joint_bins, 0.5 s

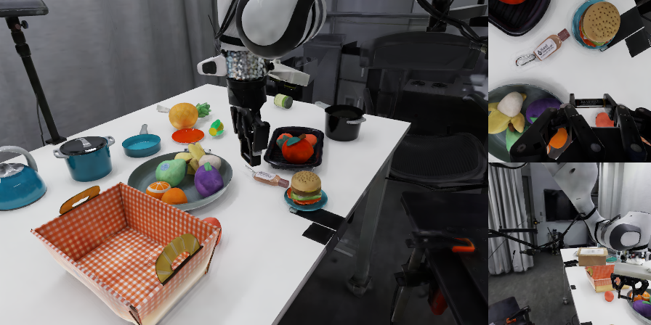R joints -31 22 10 -120 -4 139 -49, 536 -207 128, -3 3 -100, -50 87 5, 47. Camera 464 398 458, 12 -86 -49, -99 -13 -3

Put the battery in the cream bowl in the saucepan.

114 123 117 122 133 129 122 21
